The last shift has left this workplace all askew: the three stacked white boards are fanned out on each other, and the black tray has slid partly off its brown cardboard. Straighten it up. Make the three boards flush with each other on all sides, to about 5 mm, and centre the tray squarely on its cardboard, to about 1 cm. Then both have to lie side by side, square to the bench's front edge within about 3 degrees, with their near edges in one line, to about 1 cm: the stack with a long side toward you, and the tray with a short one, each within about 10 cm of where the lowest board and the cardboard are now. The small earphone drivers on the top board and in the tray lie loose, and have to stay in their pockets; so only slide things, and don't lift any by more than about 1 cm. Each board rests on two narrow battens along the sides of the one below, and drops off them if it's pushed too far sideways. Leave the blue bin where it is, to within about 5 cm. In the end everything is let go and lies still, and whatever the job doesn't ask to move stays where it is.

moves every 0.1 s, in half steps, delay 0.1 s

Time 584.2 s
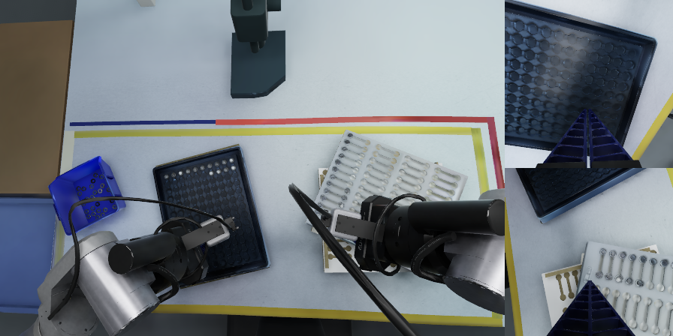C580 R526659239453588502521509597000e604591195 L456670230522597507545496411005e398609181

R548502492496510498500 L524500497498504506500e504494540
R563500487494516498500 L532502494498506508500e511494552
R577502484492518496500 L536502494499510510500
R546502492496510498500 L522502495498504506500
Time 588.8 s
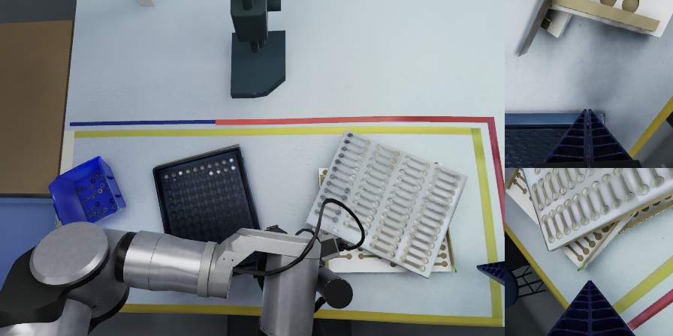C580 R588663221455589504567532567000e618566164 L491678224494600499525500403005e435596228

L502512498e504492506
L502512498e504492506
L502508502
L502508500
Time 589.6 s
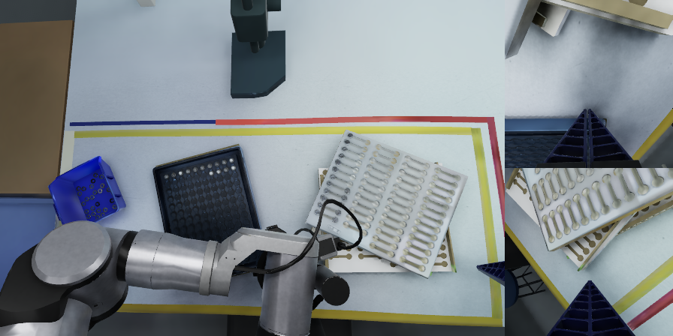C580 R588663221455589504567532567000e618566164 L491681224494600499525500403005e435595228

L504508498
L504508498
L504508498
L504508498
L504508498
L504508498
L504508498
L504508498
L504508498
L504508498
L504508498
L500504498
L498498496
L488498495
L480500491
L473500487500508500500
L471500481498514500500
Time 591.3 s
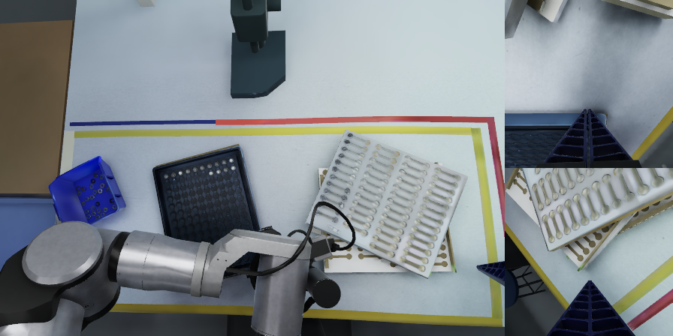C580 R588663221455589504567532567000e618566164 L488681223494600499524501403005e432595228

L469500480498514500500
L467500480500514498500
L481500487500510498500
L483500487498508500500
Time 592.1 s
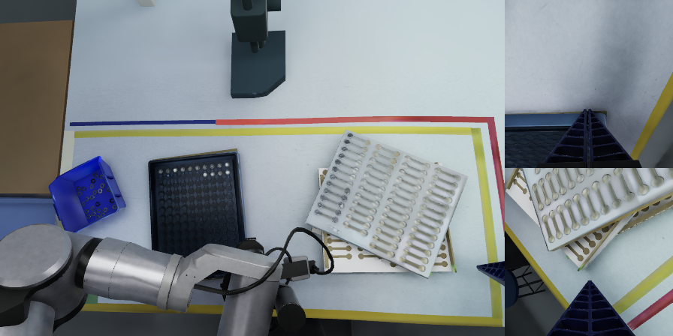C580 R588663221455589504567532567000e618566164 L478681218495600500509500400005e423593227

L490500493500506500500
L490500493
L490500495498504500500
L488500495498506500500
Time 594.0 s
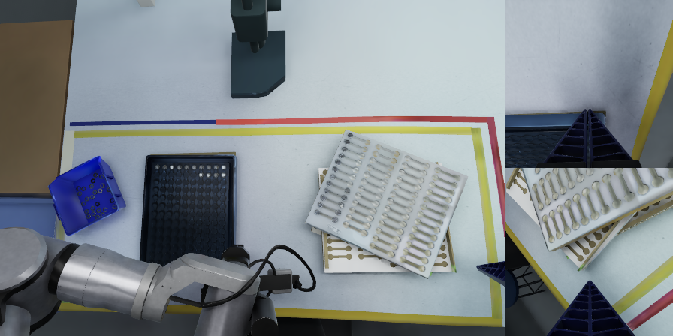C580 R588663221455589504567532567000e618566164 L470681215494600500498500400005e416591226

L516462503500496494496
L510438503501492488500
L525428513503490484500
L545424518503490482500
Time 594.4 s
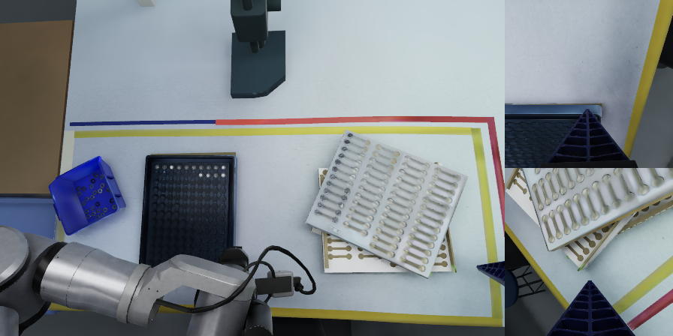C580 R588663221455589504567532567000e618566164 L472672215500600500502500400000e414588227

L562452529503490482500
L568482531503492484500e522514501
L563494525503492488500e526522499
L563496523501492488500
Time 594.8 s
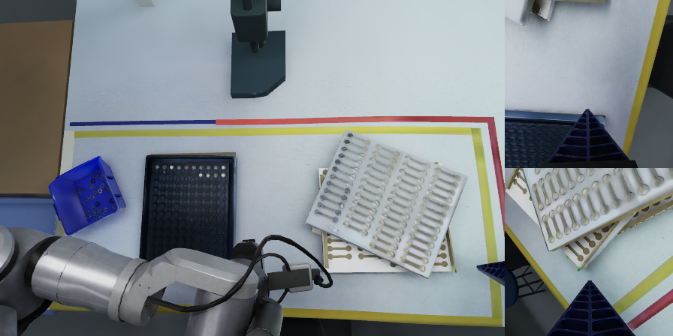C580 R588663221455589504567532567000e618566164 L484664219511599502508501400000e416586229

L567494527501492486500
L563494525501492486500
L559494525501492488500
L555496523501492490500
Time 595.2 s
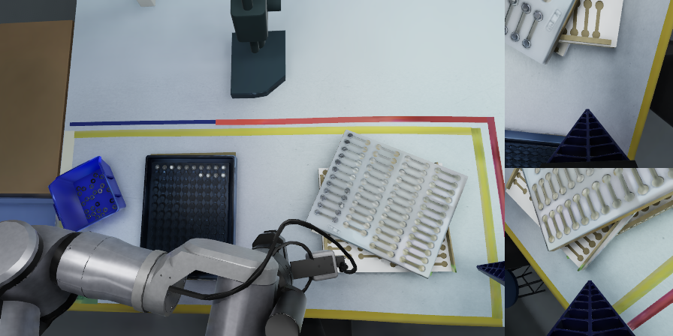C580 R588663221455589504567532567000e618566164 L497664224520598503514500401000e421589229

L549496520501494490500
L539494516502496492500
L529494513502496494500
L525496511502496494500e512512495
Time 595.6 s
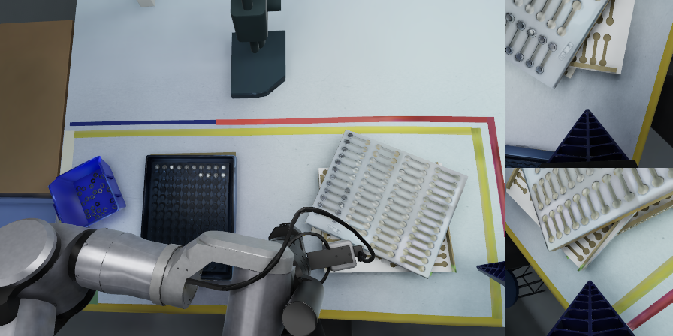C580 R588663221455589504567532567000e618566164 L505663227526597505518500402000e425591229

L522496509e512512495
L518498505
L516498507500498496500
L514496507
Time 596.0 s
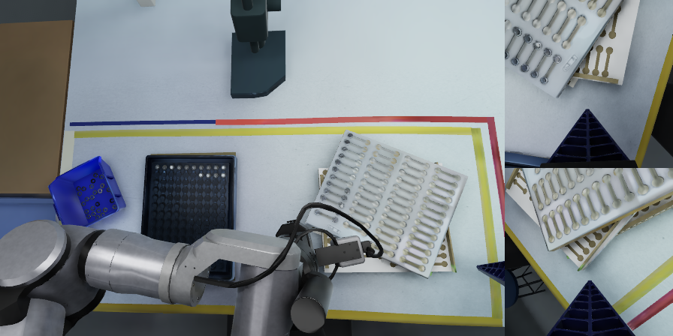C580 R588663221455589504567532567000e618566164 L509663229528596506520500402000e427592229

L514496505
L516496505502498496500
L514496505
L510498501
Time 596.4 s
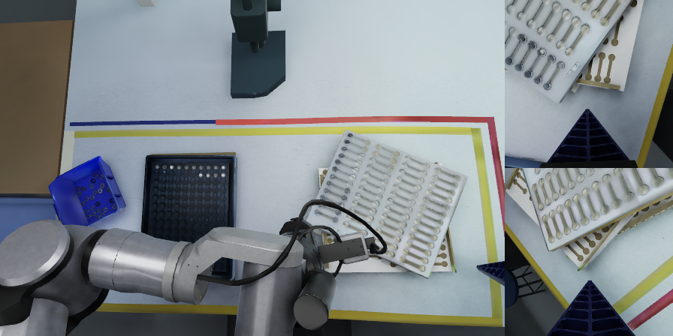C580 R588663221455589504567532567000e618566164 L511663230529595506521500402000e428593229

L506498500
L504498500
L504498500
L504496500
L504496500
L504498500
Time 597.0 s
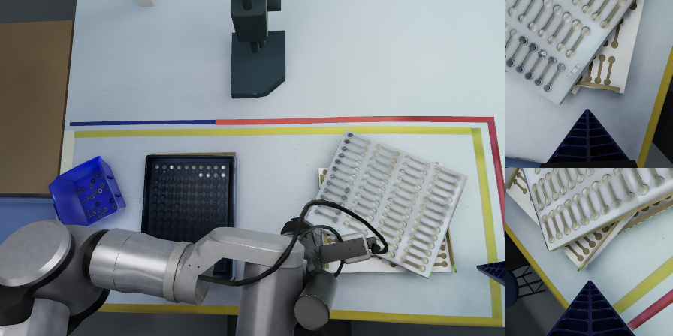C580 R588663221455589504567532567000e618566164 L511663230530595507521500402000e428593229

hold
hold
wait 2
R496528500 L506530502
R490558499 L512558501
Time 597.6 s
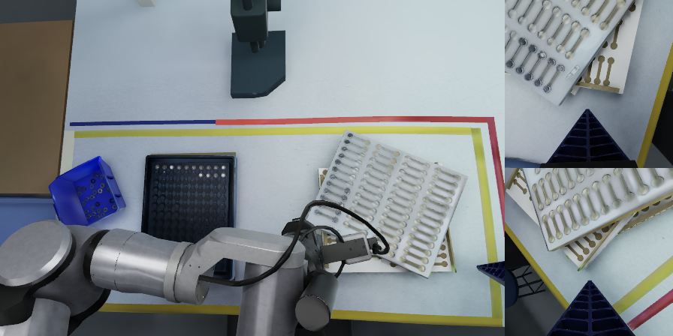C580 R588664221455589504567531567000e618567164 L512664230531595507521500402000e429593229

R490552497 L504556494
R484532499 L510538495
R478526501 L522532497
R472514501 L526516493
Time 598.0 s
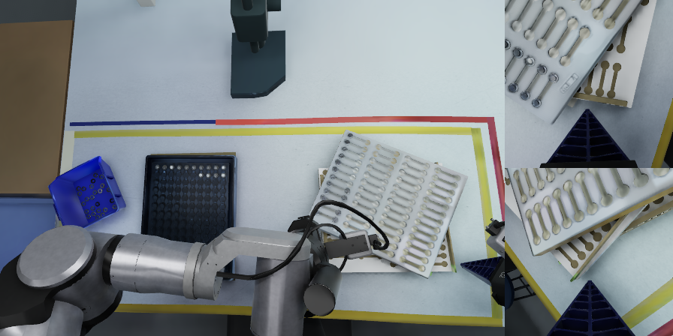C580 R585673220455589504567531567000e617574165 L515673230531595507521500402000e432597227

R474500503 L523500489
R480496503 L518494497500504500500
R478496501504498502500 L516494503500508496500
R474496497506496498500 L515494519500512494500
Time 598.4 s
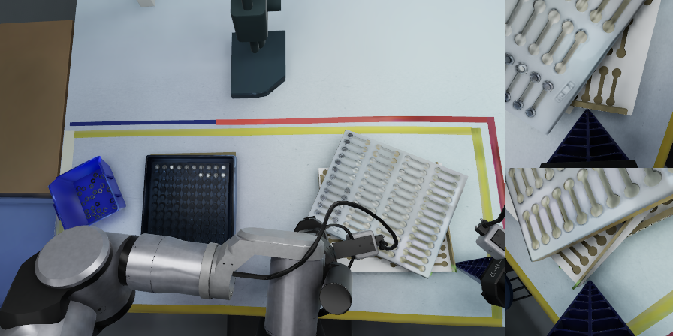C580 R584675220457590504568530567000e616575165 L517674230527596506520501402000e435597227

R468496496508496498500 L514492533500514494500
R464496494508494500500e497500482 L512490545502514494500
R464496494508494498500e497502482 L516490543502514492500
R466496496508494498500 L518490541502514492500
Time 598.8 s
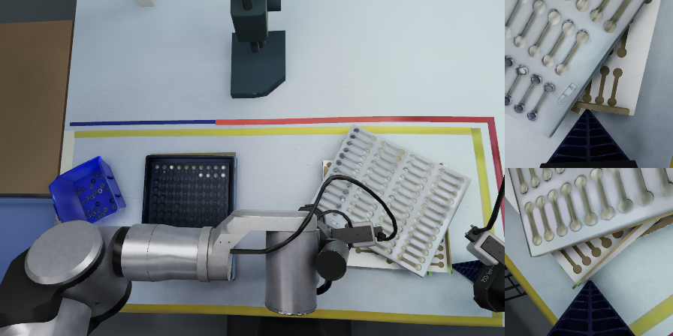C580 R582675219462592507567523570000e617573162 L516675236528596503510500400000e435595229

R464494496510494497500 L518490539500516492500
R500500500500500500500 L500500500500500500500
R500500500500500500500 L500500500500500500500
R521502513506500492500 L508498492496510498500
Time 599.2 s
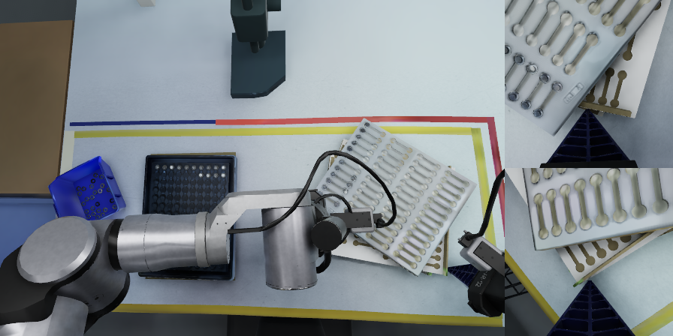C580 R581675219464593508567520571000e617572161 L516674241529596501504500400000e435593230

L506498504
R506502502 L504498500
L504498500
L504498500
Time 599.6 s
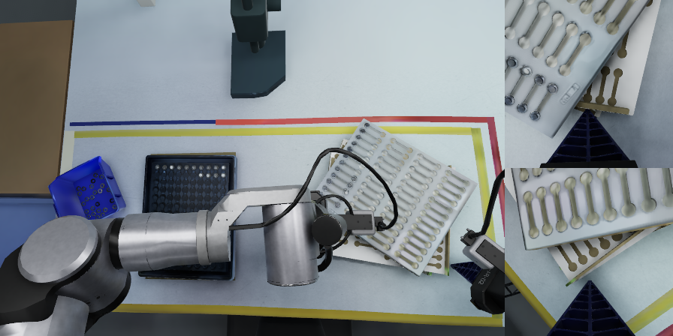C580 R582675219466594509567517572000e617572161 L516675241529596499502499400000e435593230

L504498500
L504498500
R496500498500500506500 L502498500504494494500
R492500496501498512500 L502496500504488492500
R490498503500500508500 L507496490502494496500
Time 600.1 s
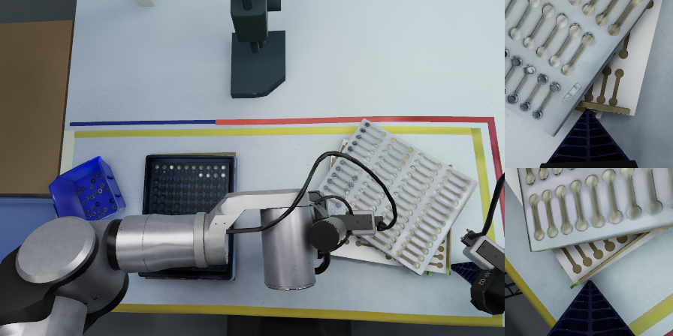C580 R581675219463592509566519573000e617572161 L517674241532595502505500400000e435593230

R484496507 L519494485
R482496505502498500500 L517496489
R480496505506496498500 L516496493498506496500
R474496501508490496500 L516494505498512496500
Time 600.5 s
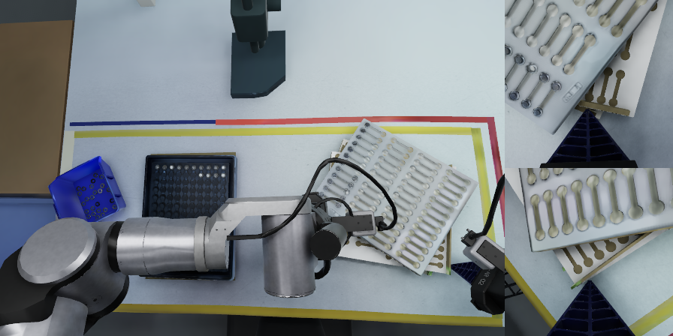C580 R581675219463593509566519573000e617572161 L517674241531595504507502400000e435593230

R468494500510486495500 L515494517498514496500
R468494498506492500500 L515494515500508494500
R470494498506492500500 L515494511500506494500
R472496499506490498500 L516494509500508494500
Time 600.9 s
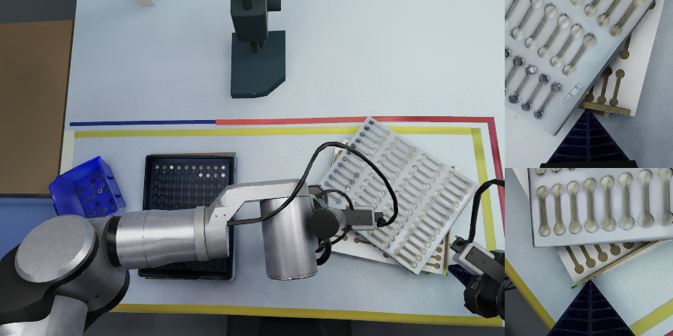C580 R580675219468594511561512578000e617572161 L517674244531595500499501400000e435592231

R470496500506492500500 L517494515500508496500
R472494501504494502500 L514494505498504496500
R474494501504496502500 L514494503500504496500
R474494501504494500500 L516494503500506496500
